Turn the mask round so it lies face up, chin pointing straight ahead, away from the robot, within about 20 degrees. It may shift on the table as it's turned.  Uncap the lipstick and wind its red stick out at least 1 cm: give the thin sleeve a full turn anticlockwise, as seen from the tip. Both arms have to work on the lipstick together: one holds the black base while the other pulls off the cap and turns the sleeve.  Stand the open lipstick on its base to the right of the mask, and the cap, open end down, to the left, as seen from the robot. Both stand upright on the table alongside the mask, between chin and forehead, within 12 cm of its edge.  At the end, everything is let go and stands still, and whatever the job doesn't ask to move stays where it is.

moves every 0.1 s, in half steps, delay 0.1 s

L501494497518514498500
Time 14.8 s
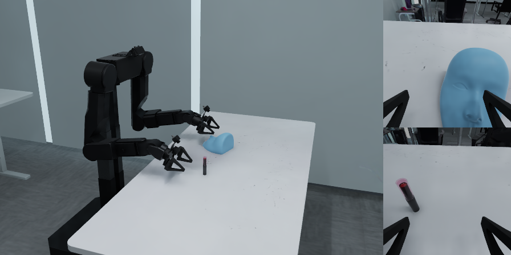C520 R500685631587538468467498406099e383681662 L539682736587536466465497406099e431680791

L499488492535530498500
L505468496557552488500
L512446491569568479500
L513442495573576473500
L510446492569578473500
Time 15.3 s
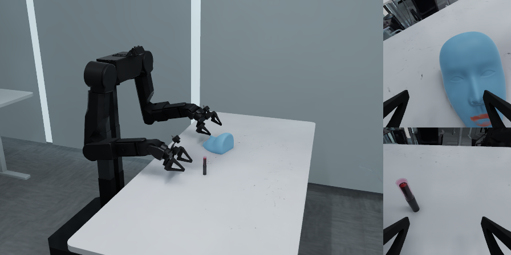C520 R500685631587538468467498406099e383681662 L538679735572550452432537437099e448672809

L507456489566578472500
L509458488563578468500
L512464491560580467500
L515468495558580466500
L519474495555580465500
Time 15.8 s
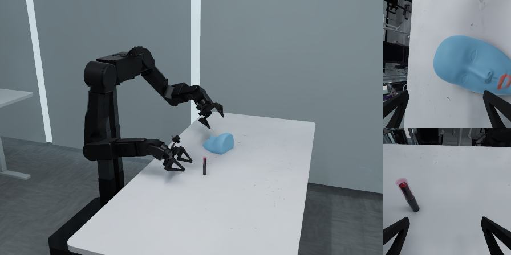C520 R500685631587538468467498406099e383681662 L538669731546565440435571527099e480645825

L515476488552582466500
L514480486548584468500
L512486485548586468500
L515502488545586466500
L519512487542588470500
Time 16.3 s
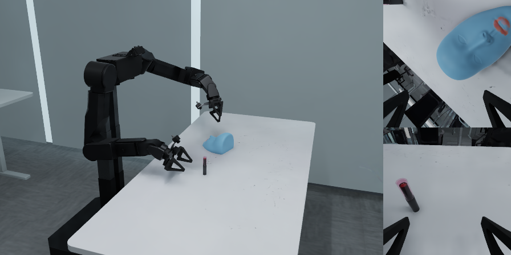C520 R500685631587538468467498406099e383681662 L541662725522579443510557582099e503614821

L523524492541586472500
L529524487537586472500
L525524476531588474500
L528524477530590476500
L534526481527590480500
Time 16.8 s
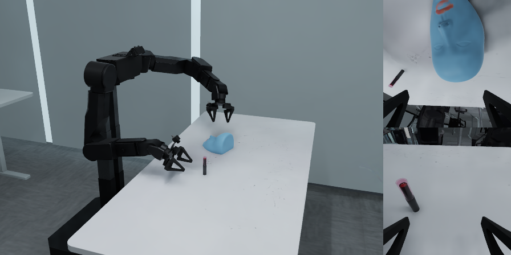C520 R500685631587538468467498406099e383681662 L543666722501592461586520548099e513599809

L537522480523590481500
L537520480522586485500
L537518478520582491500
L537512478514558491500
L529506481509534495500
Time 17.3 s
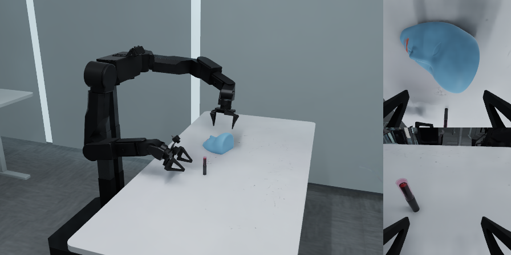C520 R500685631587538468467498406099e383681662 L546672719488598485594506465099e520596788

L516500492504516499500
L513496489
L507494489
L504494488
L504494488
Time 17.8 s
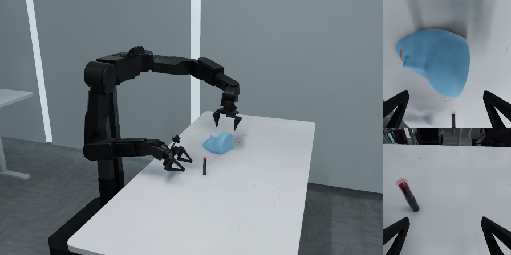C520 R500685631587538468467498406099e383681662 L549673719488599490589506455099e522596781

L500494489
L500498494
hold
hold
hold
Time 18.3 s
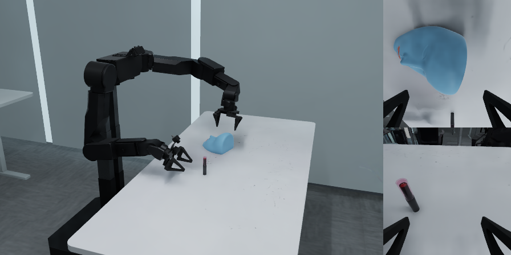C520 R500685631587538468467498406099e383681662 L549672717488599489589505455099e522596780

hold
L494514496501500504500
L491528493505502507500
L486550492508502516500
L481570494513500523500
L492564501511498513500
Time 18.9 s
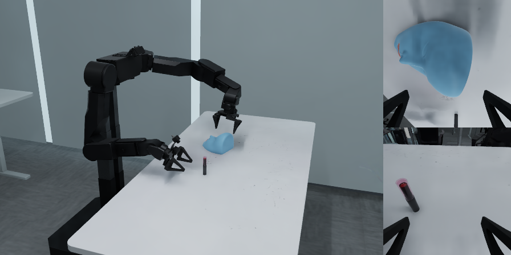C520 R500685631587538468467498406099e383681662 L547677715480598492587514453099e522598774

L502544506506496504500
L495524517504498505500
L487518522506498511500
L467520525509500518500
L462528537516500520500
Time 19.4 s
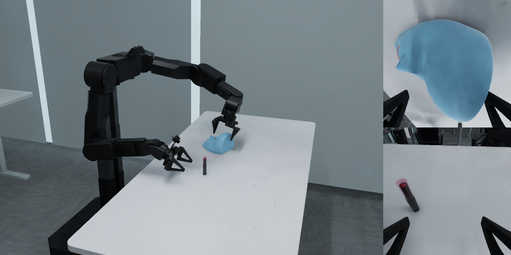C520 R500685631587538468467498406099e383681662 L544684716471596496586524455099e521603767

L469526533512500515500
L480524527510502509500
L487516516507502506500e498502490
L492516514e500500494
L495508508504502501492
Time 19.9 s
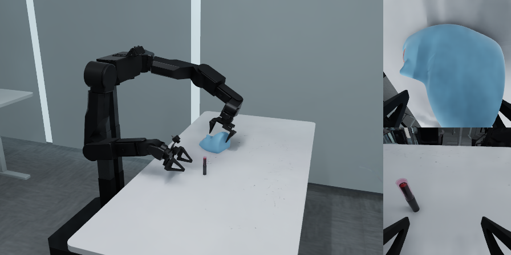C520 R500685631587538468467498406099e383681662 L539687721461592502583536457099e521603765

L497502503500500500492
L497502503500502500485
L497502503500502500485
L497502503500500500485
L497502503500500500485
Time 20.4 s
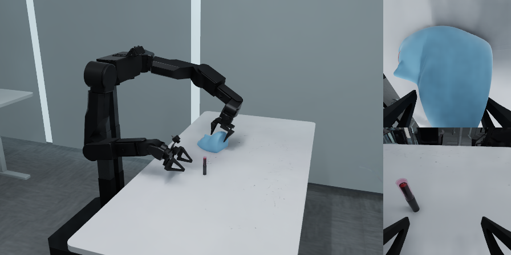C520 R500685631587538468467498406099e383681662 L539688721462592503583536458076e521603764

L494500502500502500485
L498500501500502500492
L498500501498500501492
L503486501500498500492
L501470504
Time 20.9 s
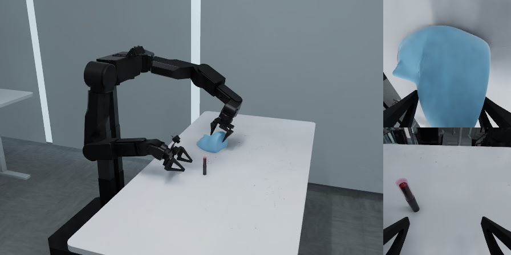C520 R500685631587538468467498406099e383681662 L538688721461592503582536456073e521603765

L508464505500484500490
L518466508499466498490
L519482523504446499490
L513494525503432501490
L502498529503432501490e494490600
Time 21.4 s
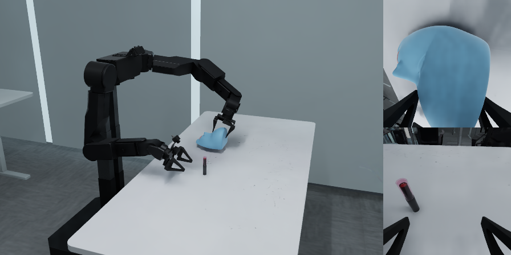C520 R500685631587538468467498406099e383681662 L541682720463592489593535487073e522597774

L495494521499430503490e488494600
L482488509492430503490
L475494507495432504490
L463490505495434504490
L467490503496432501490
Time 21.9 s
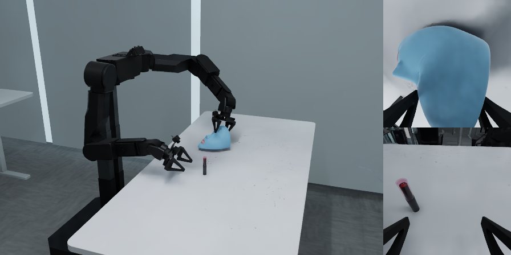C520 R500685631587538468467498406099e383681662 L543683726480593470578534552073e519595795

L458490501495434504490
L458490496494434502490
L451494494497434503490
L450494491497434503490
L450492480494434500490e484568521
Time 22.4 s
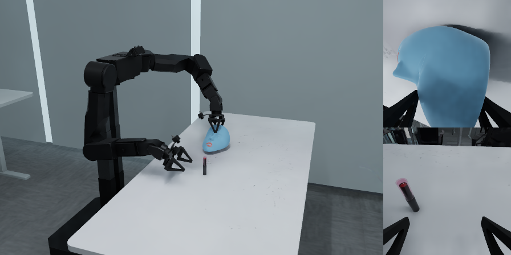C520 R500685631587538468467498406099e383681662 L538683728506593464525533591073e515598806

L453490477494432500490e478596516
L452492468492430503490
L461492457494432500490
L461490440489432500490
L470498447492428501490
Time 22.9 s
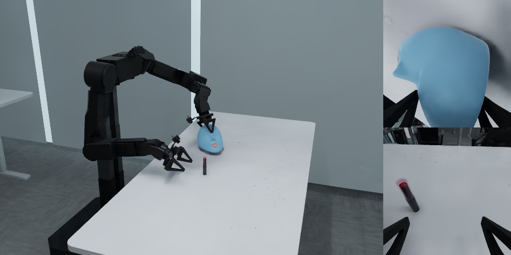C520 R500685631587538468467498406099e383681662 L527682725529593476462534586073e509622808

L481506460498424501490e497548450
L477506455499426503490e504534441
L466512448501436504490
L462514442499440504490
L479512459506462498490e561410412
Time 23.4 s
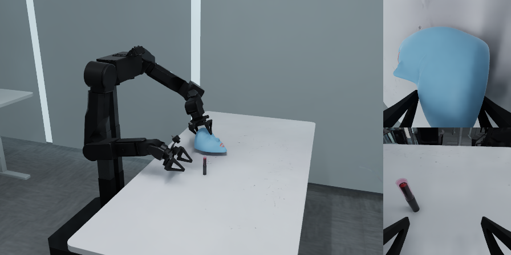C520 R500685631587538468467498406099e383681662 L521683715537593499413535535073e508633795

L493508469504480494490
L488526483503488501490
L489536493e512482468
L498526501e511476479
L509504501505502496490
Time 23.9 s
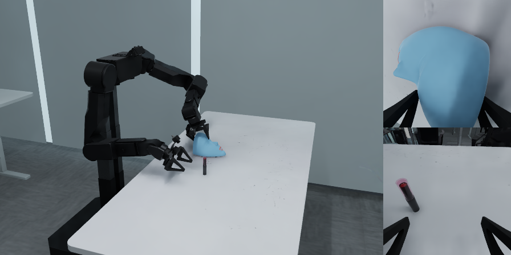C520 R500685631587538468467498406099e383681662 L518687710537593505409535522073e516623783

L508500497
L505500496
L505500496
L505500496
L505502496
L503500497
hold
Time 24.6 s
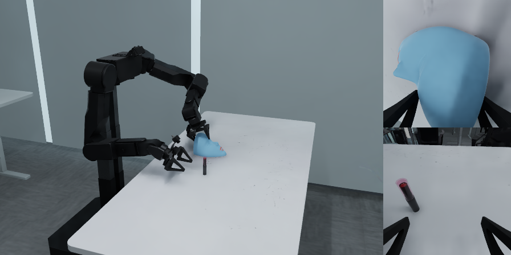C520 R500685631587538468467498406099e383680661 L518687710538592507409536522073e517621782

hold
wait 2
R482482492497496499460 L500500500500500500520
R466462483495492498460 L500500500500500500520
R447440466479464482462 L496484499501500502515e512462487
R441432462467438467482 L491470499e517448483
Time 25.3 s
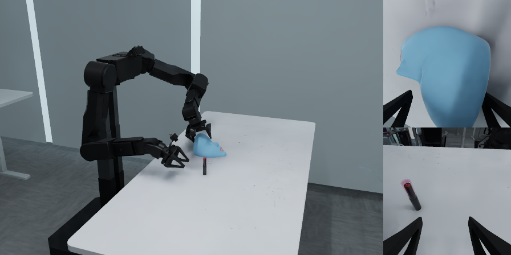C520 R497680631591533476476498403056e379678656 L519687710538592507409535521090e517619781

R435454449463436462500 L492432495501506496500
R449468459474436458500 L472416493
R453484460482444462500 L472418446473498508500
R453482453482450462500 L487420400448490510500e508466482
R465480455487466471500 L488454373440488516492e502496465
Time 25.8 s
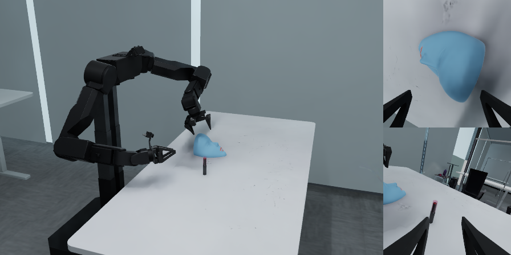C520 R483665627594489533529471409044e363659626 L517671703535593498407535513091e520609778

R477480460491482482500 L490476367443490514492
R486494486495490493500 L488520373446484526485
R497506492 L493544377445482531485
R501504497 L501554391454482532485
R502502495 L504552401459484532485
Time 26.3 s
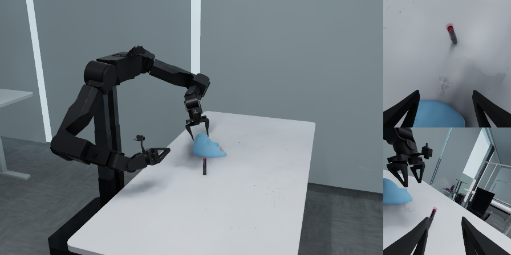C520 R478661622587479546536462415044e364652617 L514670669522585452402519488068e518619768

R503502497 L506540430472488523485
R501502497 L508532459485490518491e476552481
L506516481493494509500e485532495
L504508494498494505500
L501504502
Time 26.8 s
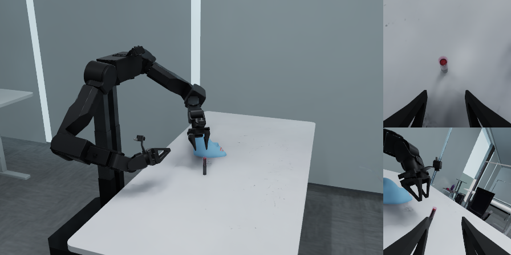C520 R478661622587480546536462415044e364652617 L515677655514577438402501480050e513631762

hold
hold
hold
hold
hold
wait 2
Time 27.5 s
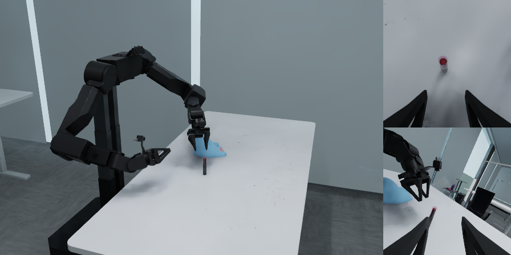C520 R478661621587480546537462415044e365652617 L515677655513577437402500479050e512632761

hold
L505506492500500500494
L510512479500500500494
L515526458500500500495
L515536443
L516540450
L517538464
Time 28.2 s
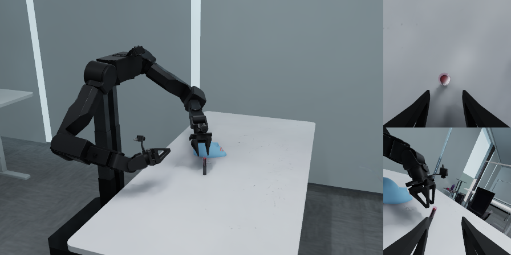C520 R478661622587480546537462415044e365652617 L517681646513576436402499480043e511633754

L511532479
L508526486
L499514492502500499494
L497508497502500499494
L493506498502502499488
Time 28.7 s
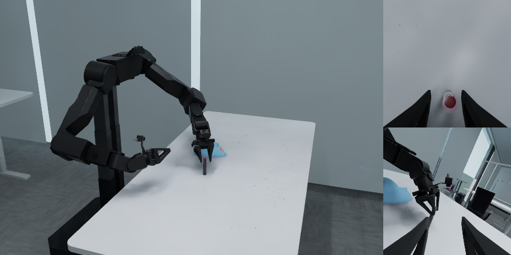C520 R478661622587480546537462415044e365652617 L520686641514576437402499478038e509633748

L494506500502502499488
L493504498502502499488
L494502500500502500488
L496500499500502500488
L497500499500502500490
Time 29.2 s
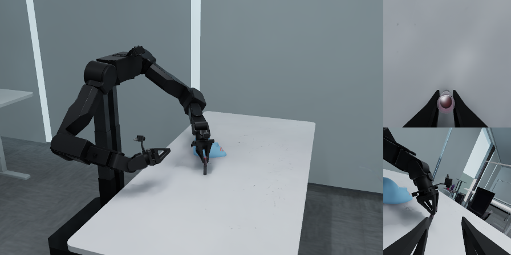C520 R478661622587480546537462415044e365652617 L519687641514577437402500479017e509633747

L498500501500500500491
L500500500500500500494
L498500501500500500504
L498484501
L498468501
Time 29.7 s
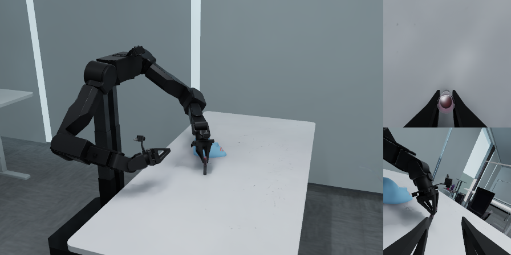C520 R478661622587480546537462415044e365652617 L519687641514577437402500478016e509632748

R519500517 L497422499496502499500
R538498535 L503378497490500497500
R570492570 L509348497476496494500e519478536
R590490601 L512346504467492491500e514494544
R601486619506496493500 L511374541461490491500
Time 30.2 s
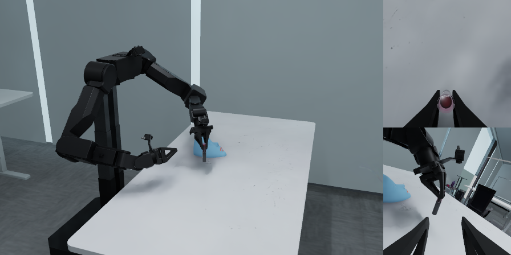C520 R488663628588484545537462415044e372657619 L519665640517572433403501477016e512629751

R599484615504498494500 L506398574458492490500
R593482604504498494500 L512446604468492493500
R588482602504496494500 L513478610475494494500
R565488572 L509492582484496497500
R545494547 L509494559491496499500e483524564
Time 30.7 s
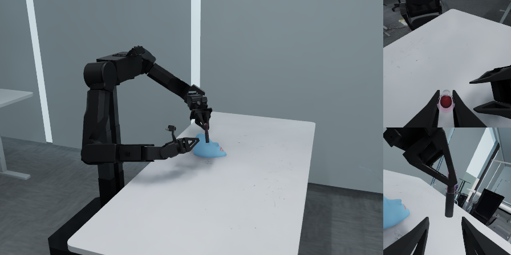C520 R511661653587481546537461416044e392669630 L521651658526550418405500470016e512634773

R520504520 L508484527492498496500e489514529
R509502507 L503482514493498498500
R504498505 L509490512
R504498505 L510490511
R504498505 L510492511
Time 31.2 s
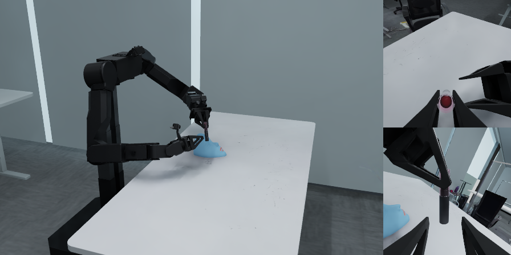C520 R515661656587481547537461416044e397671632 L520651662526548416405500470016e510637779

R504498505 L510492511
R503498503 L508492510
L504494505
hold
hold
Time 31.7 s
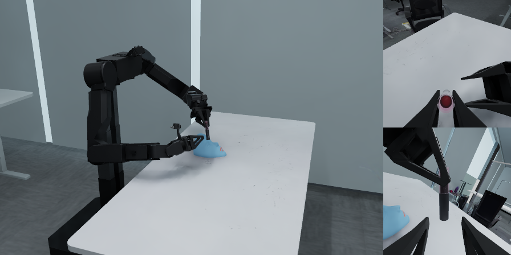C520 R515661657587481546537462415044e397671633 L522650663528547416405500469016e510637780

hold
R514498508500500500492 L500500500500500500490
R527494516500500500492
R537488527
R541490530
R532494524
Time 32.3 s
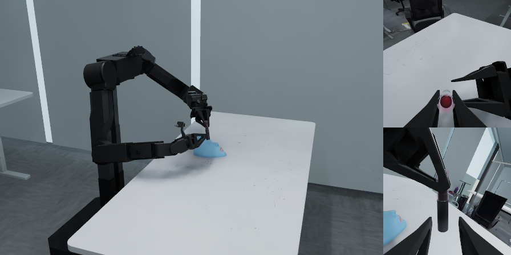C520 R521659660587480546536462415036e402672634 L522650663528547416405500469016e510637780

R521498518
R510504509500500500492
R503504503500500500492
R499504503498500501484
R499502503498500501484
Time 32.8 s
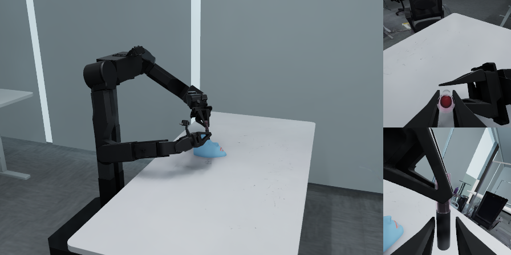C520 R525658662587480545536462415025e407673636 L522650663528547416405500469016e510637780

R497500503500498500486
R498498501500500500489
R498500501500500500490
R498498501500500500494
R498500501500500500494
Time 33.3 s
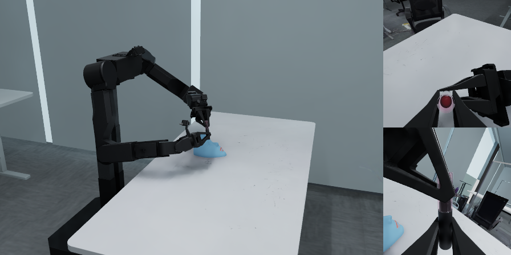C520 R525658663587480546536462415015e407673636 L522649663528546416405500469016e510637780

R498500501500500500494 L499494503
L498486505
L496470512
L495458515
R501502496 L494440517
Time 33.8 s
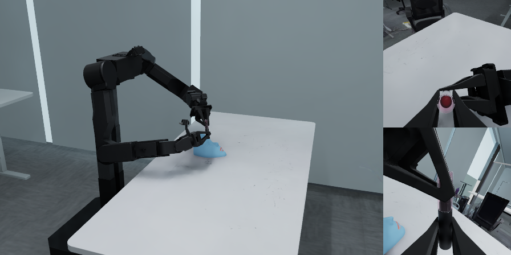C520 R525658664586480546537462415016e407673636 L521648665528547417405500468016e510636782

R500504494 L492432520
R501504496 L510456562499502498490
R501502496 L526484606
R512486509496500499490 L549518635507494502490e468488633
R522472520490500497490 L546540632514494508490e459490621
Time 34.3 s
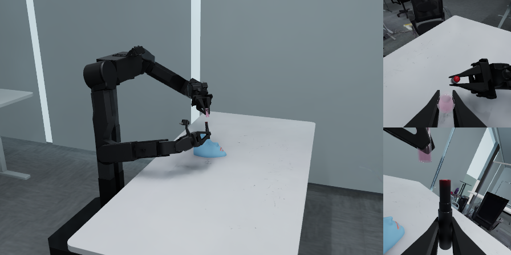C520 R525658663587481546536462415016e408672636 L524639681528548417405501469016e509631796

R531454531465504479490 L538550620517496511490
R534444545445504465490 L547550623522494507490
R524450555441500462490 L553556623524492508490
R522460547435502462490 L558564624528490511490
R520472544438502465490 L557584615528488511490
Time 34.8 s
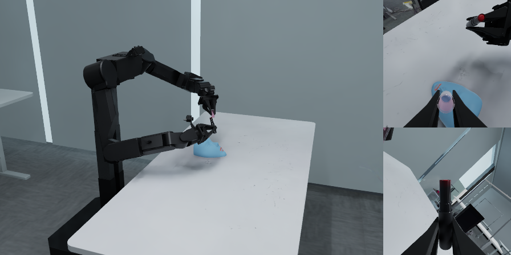C520 R533652668587482546517424438016e415670634 L533651711525563426405501469016e500624821

R520474544438502463490 L554598606524488508490e469496539
R524486538441504466490 L538628582521490510490e475522518
R530498536445504471490 L531640561516490509490
R527508533462502482490 L524636536509492507490
R523506528477498489490 L511636517505494507490
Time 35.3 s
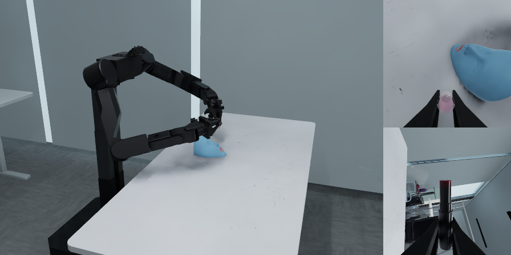C520 R539646676584481551486402487016e424666632 L542676731526575439407503463016e494624828

R512506517487500494490 L496616501505498507490
R507502512 L493588494502500506490
R500500513 L502554495
R500500513 L501544497
R500500513 L496534495
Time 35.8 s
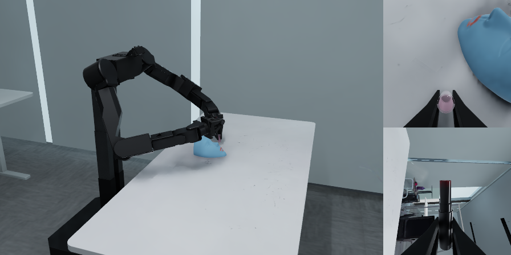C520 R541647677584482552483402495016e427664631 L543695733526576440408502462016e494631825

R502500510 L493528494
R500498506 L495520491
L495518493e498516490
L495516491
L498512490
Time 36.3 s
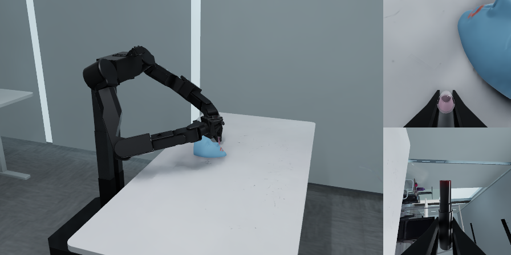C520 R541648679583483552483402495016e427664631 L542698734525576440407502463016e493632824

L502508493
L502508493
L501508496
L501506497
L500504500
